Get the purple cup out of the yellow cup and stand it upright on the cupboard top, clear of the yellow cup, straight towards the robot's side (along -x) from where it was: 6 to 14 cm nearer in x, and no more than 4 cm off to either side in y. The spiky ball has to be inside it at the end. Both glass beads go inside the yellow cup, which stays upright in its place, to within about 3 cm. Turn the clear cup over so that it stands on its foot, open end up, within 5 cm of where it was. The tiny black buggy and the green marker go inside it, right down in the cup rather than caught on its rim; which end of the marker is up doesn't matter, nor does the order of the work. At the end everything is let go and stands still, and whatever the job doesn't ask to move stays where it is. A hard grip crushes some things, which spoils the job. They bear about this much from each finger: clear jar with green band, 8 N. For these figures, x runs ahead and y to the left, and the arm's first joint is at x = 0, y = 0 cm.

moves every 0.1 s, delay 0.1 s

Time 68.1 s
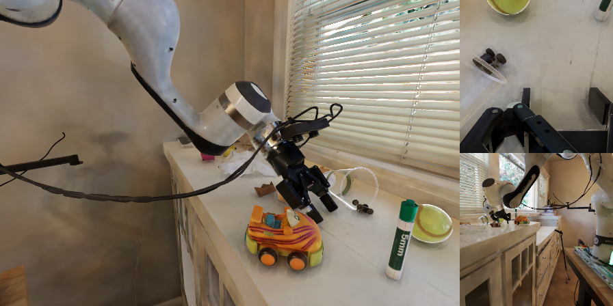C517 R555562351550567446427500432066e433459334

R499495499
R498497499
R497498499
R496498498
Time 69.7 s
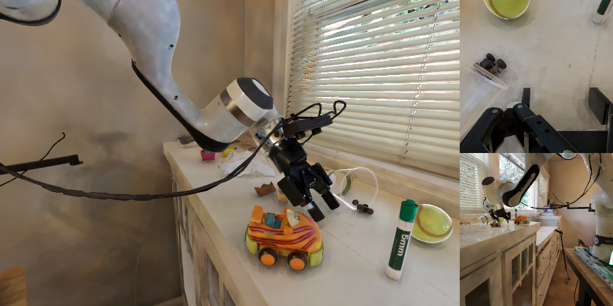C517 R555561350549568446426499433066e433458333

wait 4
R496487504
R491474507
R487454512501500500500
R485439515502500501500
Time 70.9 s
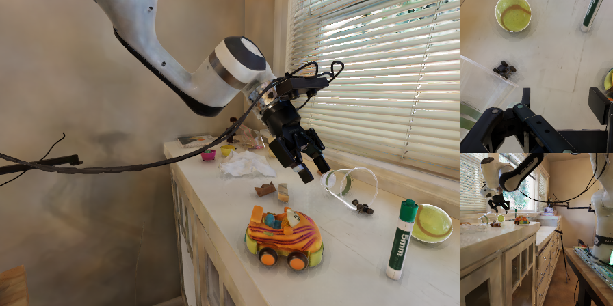C517 R550542356546576453425505435066e426451327

R521489513522507509500
R525496518522507510500
R528500522521508510500
R531503524521508510500
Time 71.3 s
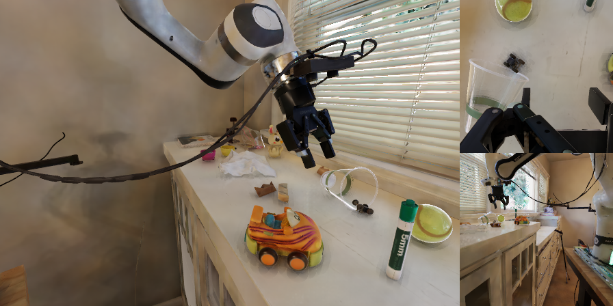C517 R552536359534589470419512443066e427451323

R533506526521508511500
R535507526521508511500
R536507526521508511500
R537507525521508511500
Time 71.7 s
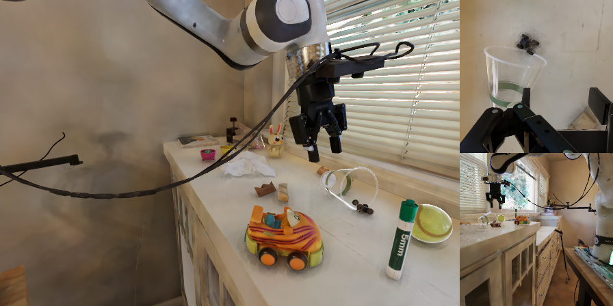C517 R557536366522597490413515454066e434455323

R536507525521508512500
R536507525521508512500
R535509524520508511500
R533511522519507510500
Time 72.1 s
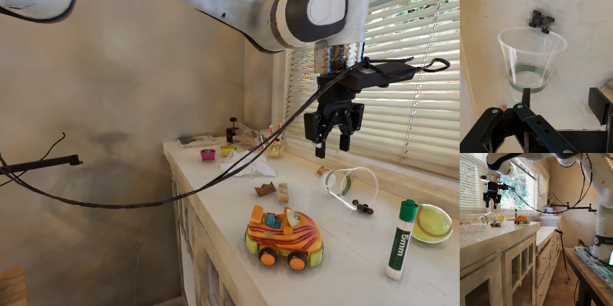C517 R563536372509599511407513465066e444463323

R529512518515506508500
R524515512511504506500
R519516508508503504500
R515517506506502503500
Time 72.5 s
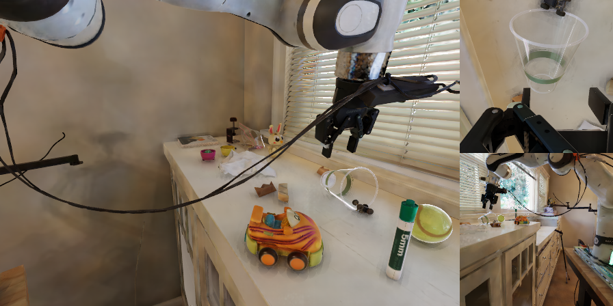C517 R568537377502597525404510473066e452471322

R512516505504502503500
R510516503504502503500
R510516502504502503500
R509514501503502502500
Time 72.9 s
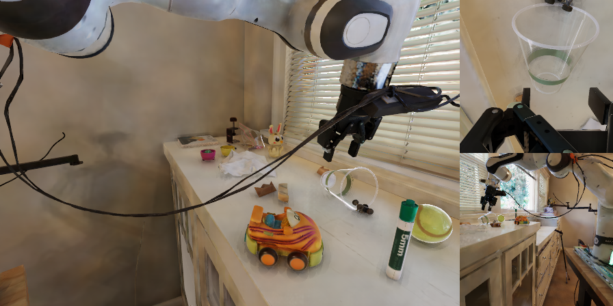C517 R569541378500595530404508475066e455475321

R509512500
R508509500
R508508500
R508507500
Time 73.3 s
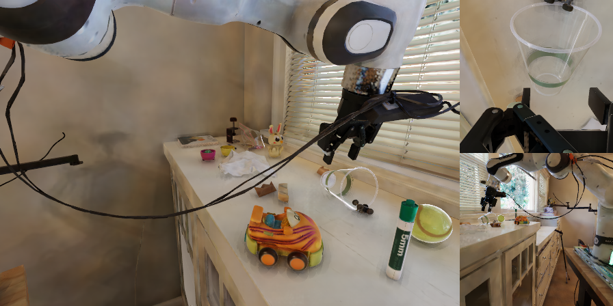C517 R569542378499595531403508475066e456476321

R509508500
R508507499
R506506500
R503503500
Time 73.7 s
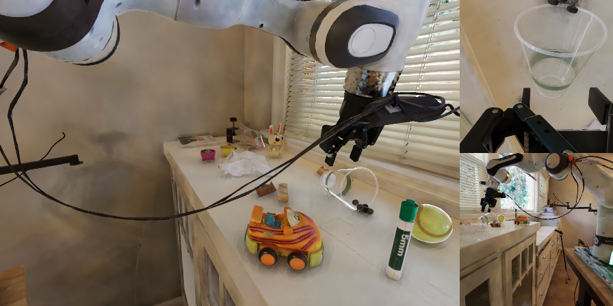C517 R571543378500595532403508476066e457477321

hold
R499498500
R498498500
R498498500
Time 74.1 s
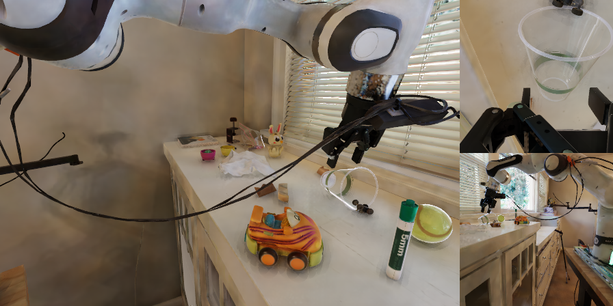C517 R572544378500595532403508476066e458479321

R498500500
hold
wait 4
R499500499500500500511
R499500499500500500511
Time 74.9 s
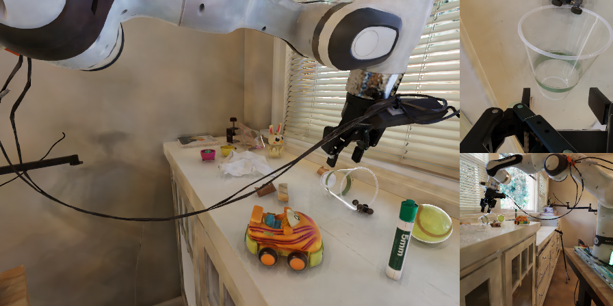C517 R572544378500595532403508476067e458479321

R499500499500500500509
hold
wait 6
R499499500500500500492
R500499500500500500492
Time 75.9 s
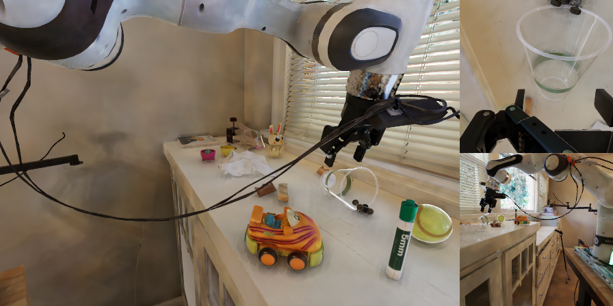C517 R572544378499595532403507476076e457479321

R500500500500500500494
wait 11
R499508501
R498515502500499500500
R499515502
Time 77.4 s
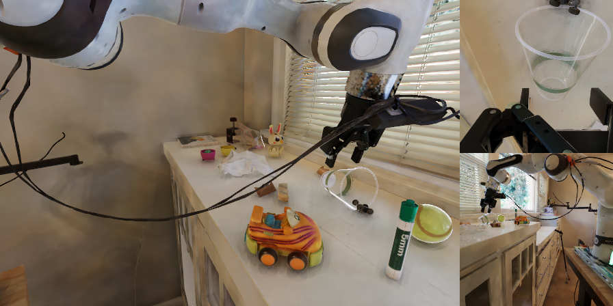C517 R571545378498595532403506476068e457478321

R501516503
R503515503
R504514503
R504513503
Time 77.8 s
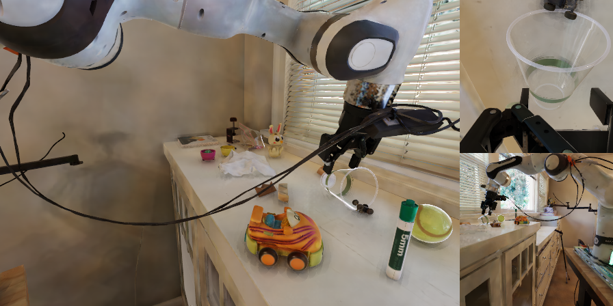C517 R570549378497595531403505476068e457478321

R504513503501498498500
R505510503501498498500
R504511503
R503512503
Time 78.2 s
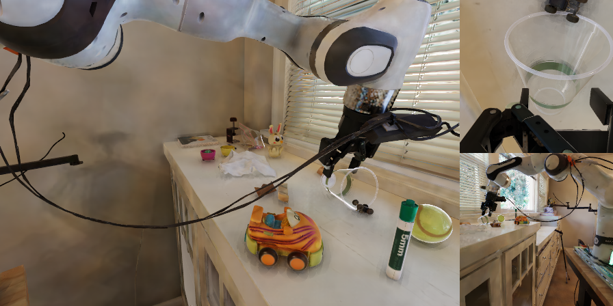C517 R570550378498595532403506476068e457478321

R503514503
R503515503
R502515502
R501514502
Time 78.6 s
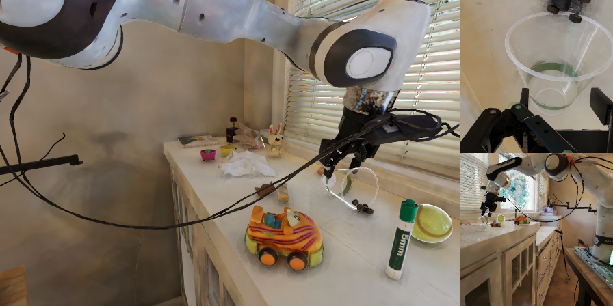C517 R571551378499595532403507476069e457478321

R501514502
R502512502
R504508503
R505504503
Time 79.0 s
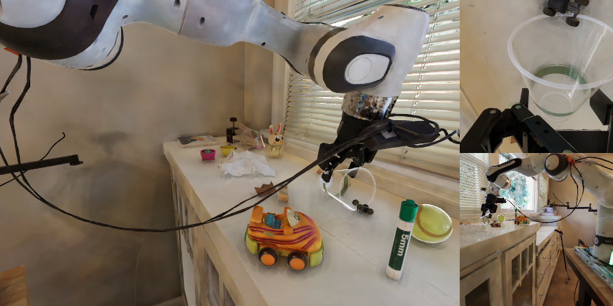C517 R570553378497595532403505476069e457479321

R505504502
R504504502
R503504501
R503504501
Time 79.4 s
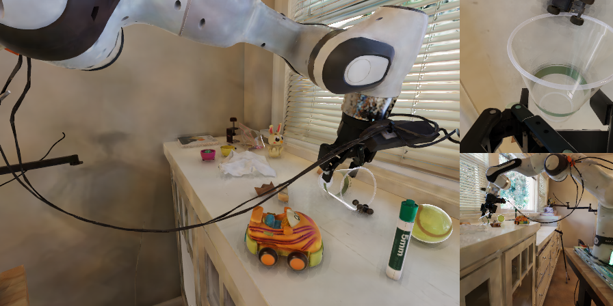C517 R570553379498595532403507475069e457479321

R503503501
R503503500
R503503500
R502503500
R502503500
R502503500
R502503500
R502503500
R502503500
R502503500
R500499502
R497496504
R494495509
R492494513
R489489516
R486485517
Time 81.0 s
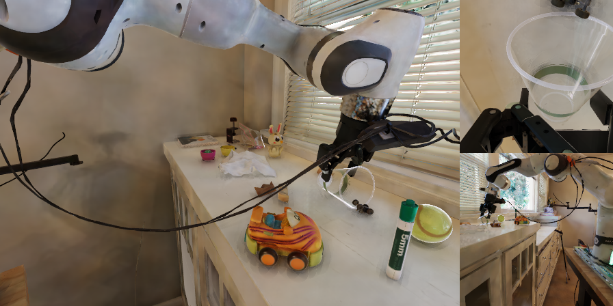C517 R570554381499594533404508474069e457479322

R486476513496500499500
R486468509494500497500
R487460502488498493500
R487456495482495490500
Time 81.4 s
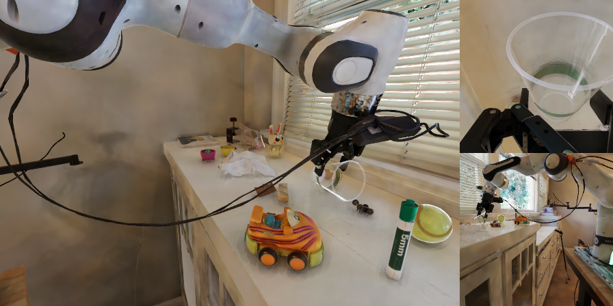C517 R568550387500595531405510471069e455477325

R486461490478494488500
R484468488476493487500
R483478485476493487500
R483484482476493486500
